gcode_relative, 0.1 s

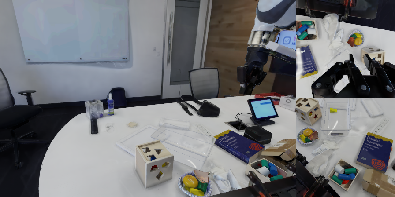R 346 62 465, -9 21 -97, -6 98 21, 30. Camera -147 609 661, 90 -28 -35, -29 -96 3

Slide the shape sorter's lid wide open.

G91 G1 X4.1 Y11.4 Z-7.5 A-0.5 B-0.2 C0.2 S0.2
